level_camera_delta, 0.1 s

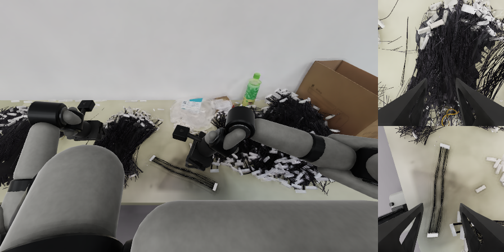R 8 464 292, -46 87 16, 31 -1 95, 61. L -367 469 403, -1 87 49, 100 0 3, 48. Base. Camera 582, 0 72 69, 100 0 0

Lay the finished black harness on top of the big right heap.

R492520500500500500501 L500500500500500500502 B500500500
